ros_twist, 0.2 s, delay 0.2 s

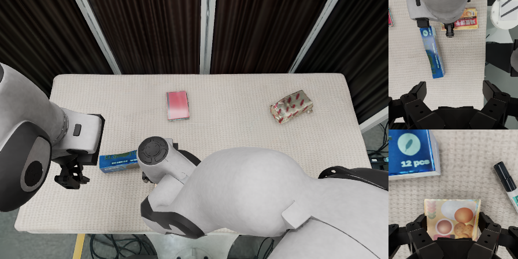R 345 87 25, 0 0 -100, 7 -100 0, 71. L 331 244 304, 0 -2 -100, -100 0 0, 85. Camera 178 -8 872, 39 1 -92, 3 -100 0

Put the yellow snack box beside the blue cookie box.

right_twist: {linear: {x: 0.002, y: 0.000, z: 0.004}, angular: {x: 0.00, y: 0.01, z: 0.00}}
right_gripper: {position: 0.085}
left_twist: {linear: {x: 0.000, y: 0.000, z: 0.000}, angular: {x: 0.00, y: 0.00, z: 0.00}}
left_gripper: {position: 0.085}
